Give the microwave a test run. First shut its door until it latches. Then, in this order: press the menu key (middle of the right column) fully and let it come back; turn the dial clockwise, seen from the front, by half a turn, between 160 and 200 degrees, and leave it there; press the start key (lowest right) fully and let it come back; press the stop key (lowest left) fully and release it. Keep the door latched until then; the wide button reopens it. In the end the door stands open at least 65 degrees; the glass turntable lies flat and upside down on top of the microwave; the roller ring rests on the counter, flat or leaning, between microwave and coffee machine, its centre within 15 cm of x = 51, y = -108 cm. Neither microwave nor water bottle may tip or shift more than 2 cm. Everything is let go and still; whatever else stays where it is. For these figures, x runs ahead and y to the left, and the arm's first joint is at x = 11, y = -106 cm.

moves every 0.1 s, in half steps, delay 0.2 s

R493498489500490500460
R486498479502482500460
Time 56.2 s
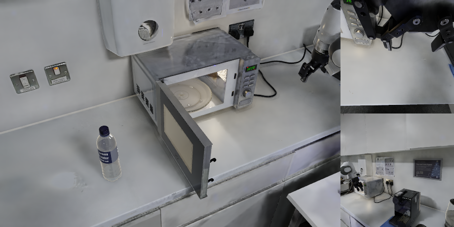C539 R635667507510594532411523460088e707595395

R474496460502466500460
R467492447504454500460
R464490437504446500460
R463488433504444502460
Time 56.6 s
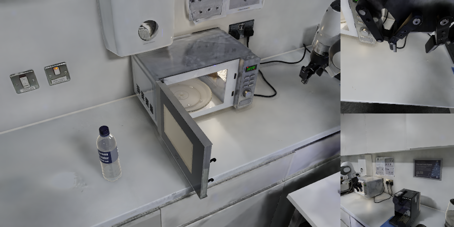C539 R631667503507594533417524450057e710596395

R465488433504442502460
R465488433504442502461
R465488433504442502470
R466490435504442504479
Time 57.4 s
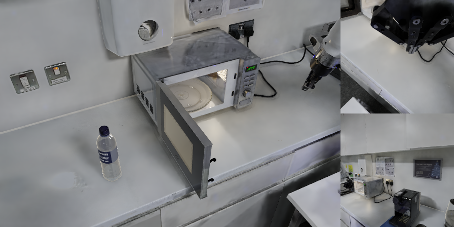C539 R619665485491593535453527416000e725600395

R449486431504442500500
R447486429504442500500
R441484429506442497500
R437482430506444497500
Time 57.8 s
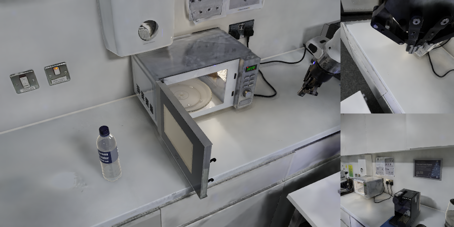C539 R611664473481592533482530406000e732601400

R431480430506448495500
R427480431506450495500
R423478431507452493500
R419480432509454493500
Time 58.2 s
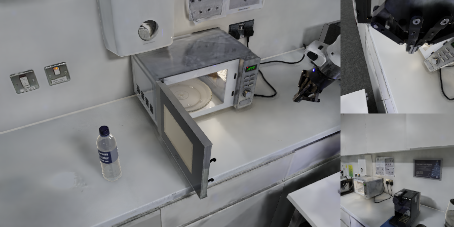C539 R603662463473591531508534406000e733600405

R417478434511456491500
R415478434511456491500
R416476438513456491500
R416476438513456491500
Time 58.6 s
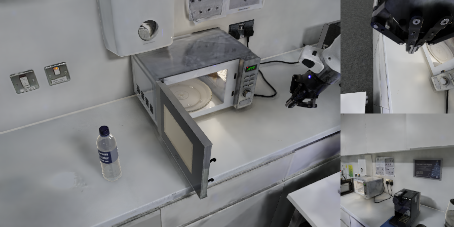C539 R593659452470591529529537412000e730596409

R416476438513458491500
R414476438513458491500
R414476438513458493500
R414476438513458493500
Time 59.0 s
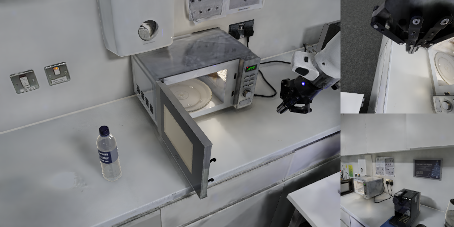C539 R583657442467590528547541422000e723592413

R413478436515458492500
R413476436515458492500
R411476434515458492500
R411476434513458493500
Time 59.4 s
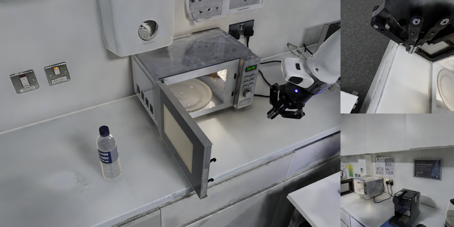C539 R573654433465590527563544436000e715589416

R411476434513458493500
R411476434513458493500
R411476434515458492500
R411476434515458492500
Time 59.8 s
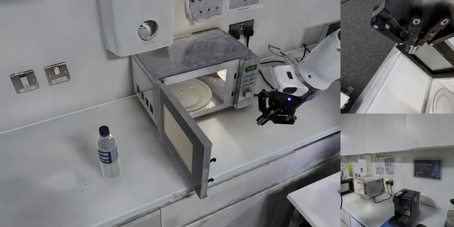C539 R563652424462589526574546451000e707587419

R411478436515460490500
R411478436515460490500
R410482442517462490500
R408484447519464492500
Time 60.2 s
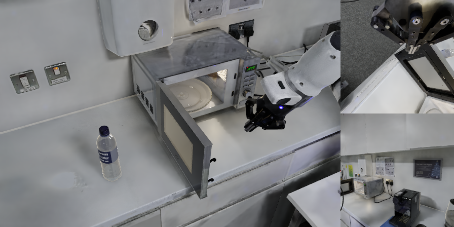C539 R551649414459588524584547473000e694586422

R403488453521468492500
R397492458524472494500
R396494462524474494500
R392498464524476494500
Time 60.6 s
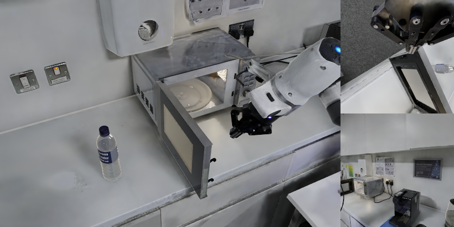C539 R540648407456586526587548491000e683587426

R390500466525476492500
R392500466525478492500
R396514480525478492500
R399526492527478491500
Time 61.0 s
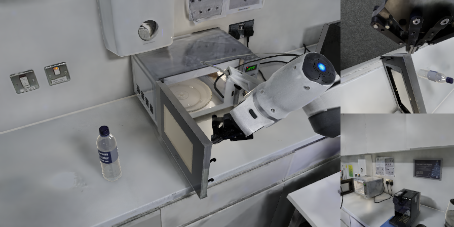C539 R525649402453582533588546511000e665591430

R413544516529478489500
R425556535531478487500
R440560544531482487500
R475552555531486489500
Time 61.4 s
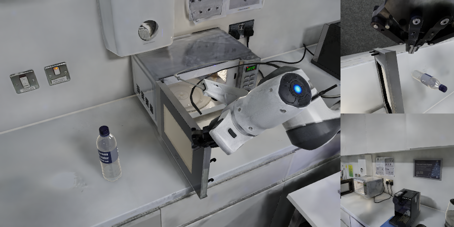C539 R513655402452579538587540527000e653598431

R508544560531488491500
R525528554527492493500
R554516557524496494500
R574506563522498496500
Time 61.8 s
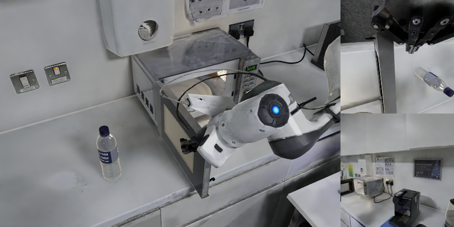C539 R510665409453576545587532538000e648601432

R587496566522498498500
R597492571522500498500
R601492573524500500500
R601496571522500500500
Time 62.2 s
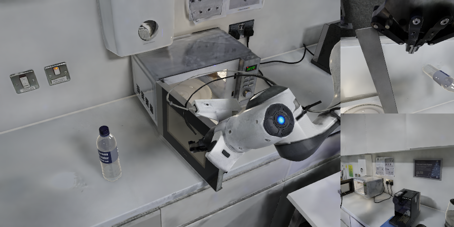C539 R519668415456573551588525540000e654597432

R598498575524500498500
R596500577524502498500
R592498577526502497500
R588498582526502497500
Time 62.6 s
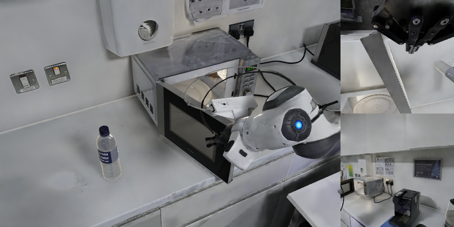C539 R532669424459569559589518542000e664592431

R585498584526502497500
R581496587526502497500
R577496589528500499500
R575496591528500499500
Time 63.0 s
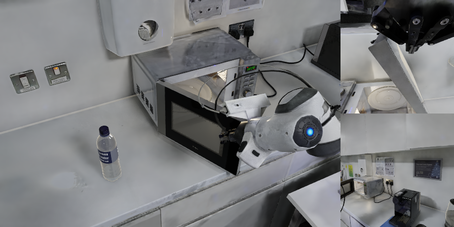C539 R541671432462564566590510542000e671589430

R571496590526500499500
R567496592526500499500
R563496594524500500500
R559496593524500502500
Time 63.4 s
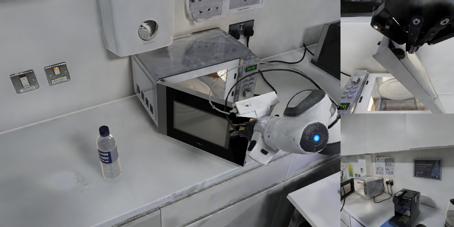C539 R552673446464555576591501542000e679587428

R553498593524498502500
R549498594522498502500
R545498596522496504500
R542498598522496504500
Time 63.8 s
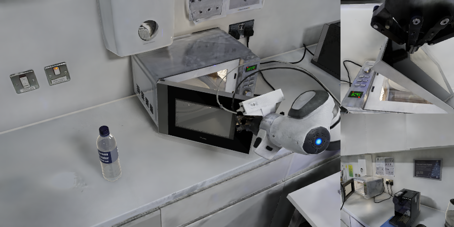C539 R559674459466546582591494542000e683586427

R537496589520496504500
R533498589520496504500
R527498590521494506500
R525498592521494506500
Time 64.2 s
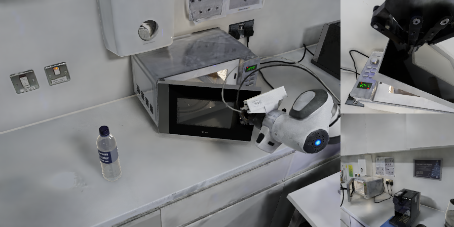C539 R564675472465536586590489541000e685586428

R520502599521494506500
R514502599521494508500
R509506598521494508500
R502510598521494508500
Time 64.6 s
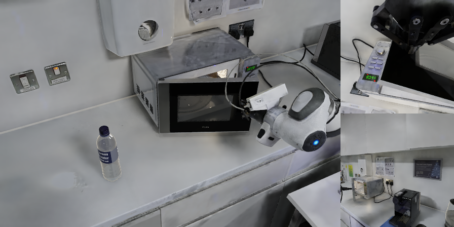C539 R566676484462526589590486542000e684586429

R498510601521494508500
R494510599521496508500
R489508594517498506500
R484506582511498505500
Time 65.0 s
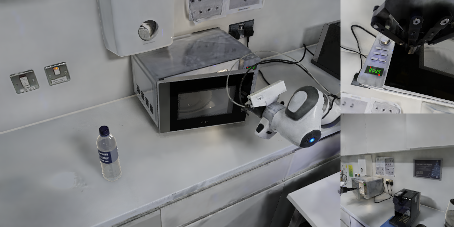C539 R567677500458514590588483544000e680586433

R479500568507498505500
R474494559503500506500
R475492551
R476494543
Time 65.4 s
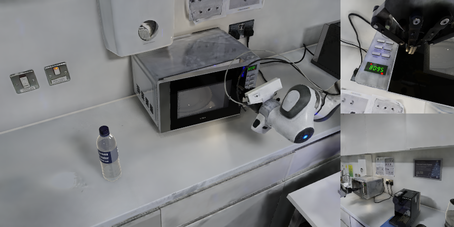C539 R566679510457510590588481544000e676587438

R477494536
R481494534
R479494536
R478494540
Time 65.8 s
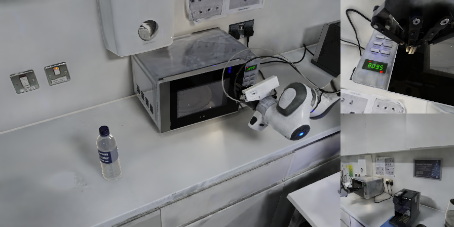C539 R565678513457509590588482544000e675588440

R476494545
R474494547
R476494545
R478494540
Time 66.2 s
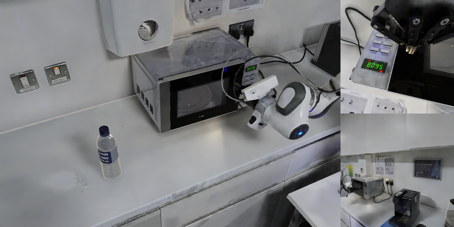C539 R564678514457509590588482544000e674588441

R479494536
R481494532
R483494530
R483494530
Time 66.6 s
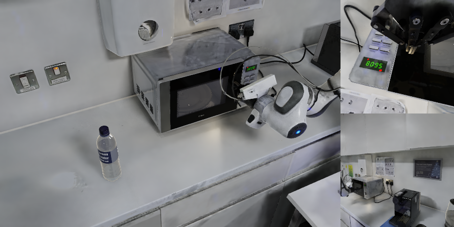C539 R564678515458509590588482543000e673588441

R483494530
R483494530
R483494530
R483494530
R483494530
R483494530
R483494530
R483494530
R489494513
R498494496
R510494479500498500500
R520494460502498496500
R533496467510498483500
R544492482517498468500
R550488499524498459500
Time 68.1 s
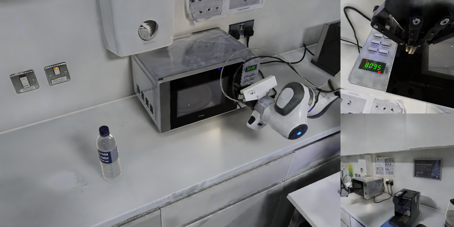C539 R564680512456510589587479545000e674588441

R553486511528498455500
R554486519530498453500
R552484523531496451500
R551484525531496451500
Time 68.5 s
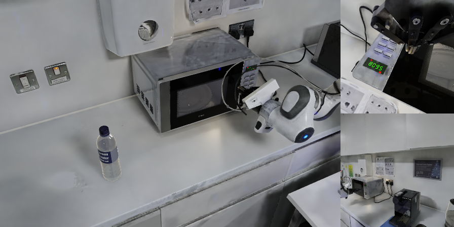C539 R569681512457510590579457543000e676587439

R551484525531496451500
R550486523531496451500
R550486523531496451500
R548484521531496451500
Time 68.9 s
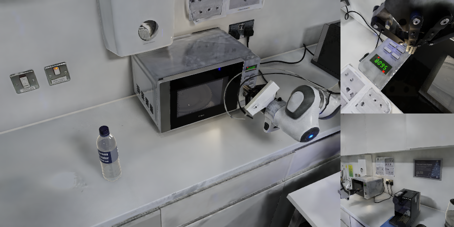C539 R575682515457509590564433537000e679587438

R548484523531496451500
R548484521531496451500
R548484521531496451500
R537482525525496463500
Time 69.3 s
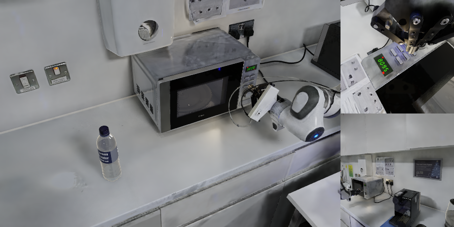C539 R581683517457507590545415528000e680586437

R523482528518498476500
R511480529513498487500
R503482528509500493500
R499484526506500495500
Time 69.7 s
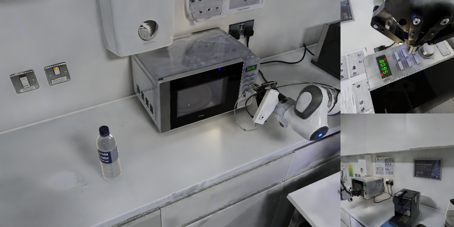C539 R584683520457506590532408521000e682586437

R495486527
R492486525
R492490525
R490494525
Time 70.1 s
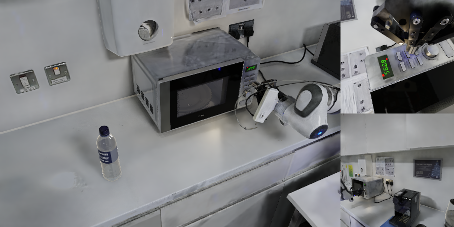C539 R584682522457505590530407519000e682586437

R490496523
R490498523
R490498523
R492498521
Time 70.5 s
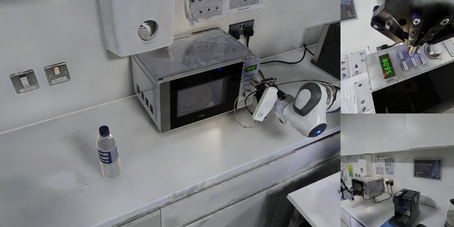C539 R584681523457505590530407519000e681586438

R492496519
R494496517
R493496515
R493496515
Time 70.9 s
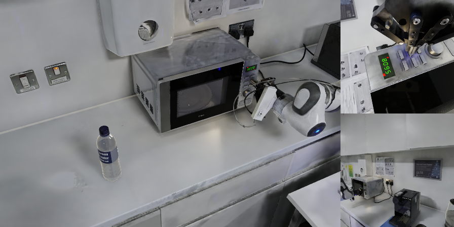C539 R584682524458505590530407519000e681586438

R495496515
R495498513
R497498510
R497498510
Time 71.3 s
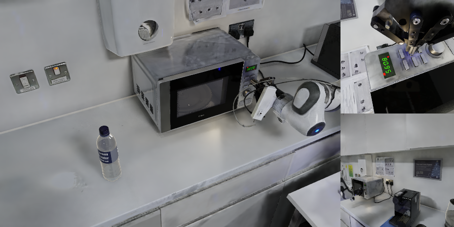C539 R583681525457504590529406518000e681586438

R497498510
R497498510
R497498510
R497498510
R497498510
R497498510
R497498510
R497498510
R505498493
R514498477
R522506454500500496540
R530514433499500494540
R520538434503500486540
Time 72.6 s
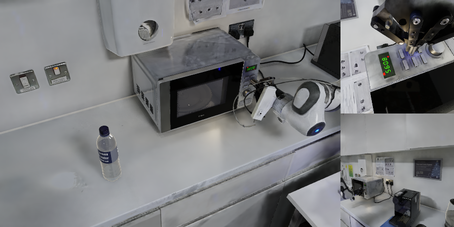C539 R583682524457504590529406518001e681586438

R509554445504498480539
R507542465506500483530
R500548482506502483521
R495550488506502483513
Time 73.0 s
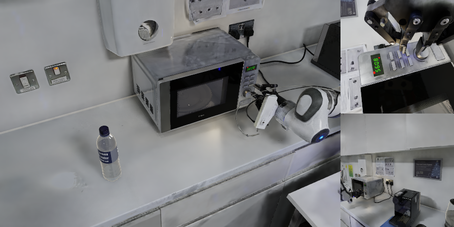C539 R584688518456508589522404520032e680587438

R491546489504502483500
R484532500505502489500
R481516508503502494500
R485506508
